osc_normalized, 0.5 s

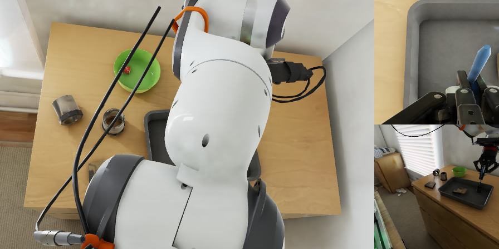R 569 -282 112, -60 -13 -79, -21 98 -1, 7. Camera 287 4 850, 32 -20 -93, 4 -97 23

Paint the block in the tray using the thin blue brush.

[-0.005, 0.003, -0.056, 0.000, 0.000, 0.000, 1.00]
